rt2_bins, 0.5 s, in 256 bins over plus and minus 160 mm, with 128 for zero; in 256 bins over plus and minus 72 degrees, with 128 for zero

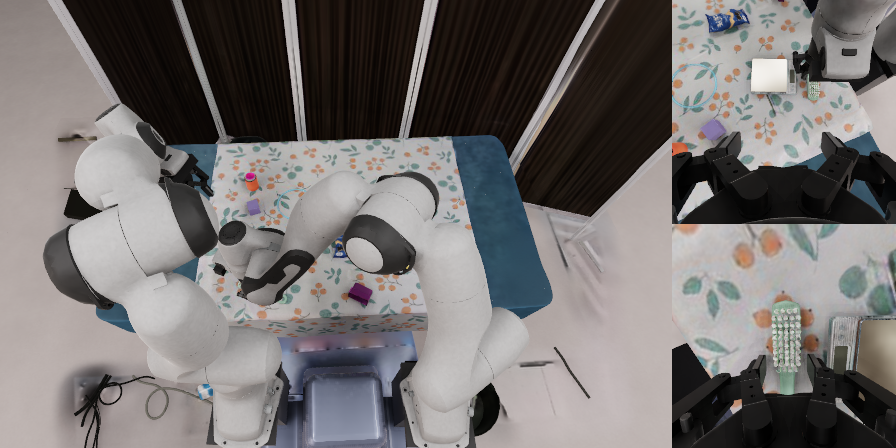R 275 258 28, 0 0 -100, 94 -35 0, 44. L 425 393 239, -15 -40 -91, -93 36 0, 85. Camera -185 10 1137, 53 1 -85, 1 -100 0

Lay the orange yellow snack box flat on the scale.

0 144 75 176 129 128 104 4 128 128 128 128 128 128 0
